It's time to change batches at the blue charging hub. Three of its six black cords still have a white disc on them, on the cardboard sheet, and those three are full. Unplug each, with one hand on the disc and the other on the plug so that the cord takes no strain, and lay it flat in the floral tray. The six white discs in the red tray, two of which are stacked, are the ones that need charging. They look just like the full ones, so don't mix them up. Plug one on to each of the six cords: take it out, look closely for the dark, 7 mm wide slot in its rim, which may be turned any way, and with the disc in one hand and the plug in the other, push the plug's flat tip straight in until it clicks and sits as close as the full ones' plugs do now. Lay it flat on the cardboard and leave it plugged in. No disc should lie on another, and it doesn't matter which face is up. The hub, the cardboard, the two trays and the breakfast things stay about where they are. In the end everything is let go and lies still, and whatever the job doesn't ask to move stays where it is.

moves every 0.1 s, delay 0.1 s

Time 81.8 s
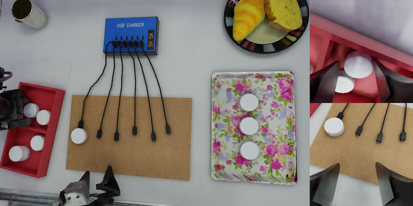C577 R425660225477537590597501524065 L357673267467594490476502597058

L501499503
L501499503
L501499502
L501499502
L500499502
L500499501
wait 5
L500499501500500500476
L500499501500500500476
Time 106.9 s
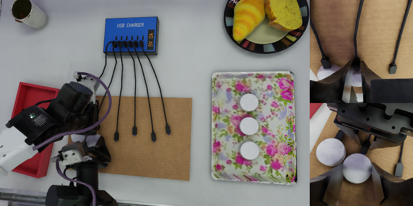C577 R415672246476538589597499526048 L418673257501598519599501489012

R503497504 L497502485495501502490
R504497506501503500490 L496502483494501502490
R505496507502504500490 L495502480493501502490
R505496507502504500490 L494502480493500503490
R505496508502504500490 L494502478492501503490
R506496509502504500490 L494501477492501503490
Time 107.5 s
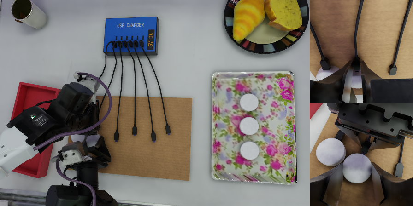C577 R415672246476538589597499526048 L418673257501598519599501489012

R506496509502504500490 L494501477492501503490
R506496509502504500490 L494500477492501503490
R506496509502504500490 L494500477492501503490
R506496509502504500490 L494500477492501503490
R506496509502504500490 L494500478492501503490
R505496509502504500490 L494500478492501503490
R505496508502504500490 L494500478492501503490
R505496508502504500490 L494500478492501503490
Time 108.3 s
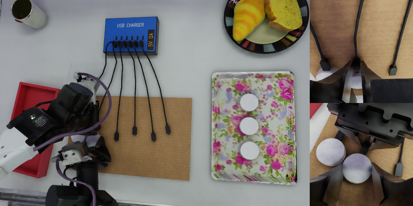C577 R415672246476538589597499526048 L418673257502598520599501489012

R505496508501503500490 L493500478492501504490
R505496508501504500490 L493500478491501504490
R505496508501504500490 L493500478491501504490
R505496508502503500490 L493500478491501504490
R505496508501503500490 L494500479491501504490
R505496508501504500490 L493500479491501504490
R505496508501504500490 L493500479491501504490
R500500500500500500490 L500500500500500500490
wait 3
L499499504501499500490
L499498507503498501490
L499498509503498501490
L499496511504498501490
L499495514505498501490
L499495515505498501490
L499494516505498501490
L500493516505497500490
L500493515505498500490
L500493513504498500490
L500493513504498500490
L500493513504498500490
L500493513504498500490
L500493513504498500490
L500493513504498500490
L500493513504498500490
L500493513504498500490
L500494512503498500490
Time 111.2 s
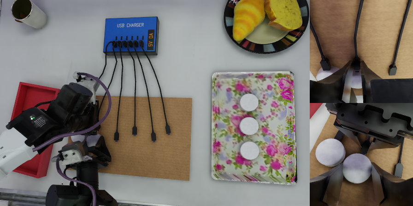C577 R416672247477538590597499525048 L418673257502598521599501489012

R498500498 L500497509503498500490
R497500496 L500499507
R496501495 L500501505
R496501495 L500501505
R496501495 L500501505
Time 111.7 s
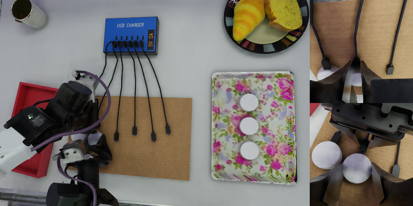C577 R417672247478538590597499524048 L418672258502598522599500490012

R496501495 L500501505
R496500496 L501501504
R496500496 L501500504
R497500497 L502500504
R497500497 L502499504
